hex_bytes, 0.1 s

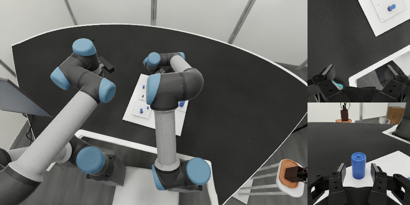R 171 976 579, 65 34 -68, -72 0 -69, 44. L -252 766 476, -2 100 -3, 71 0 -71, 85. Camera 1061, 2 88 47, 100 -2 0

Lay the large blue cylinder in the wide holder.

7DD7FD8568008008007AE800800800800800800003
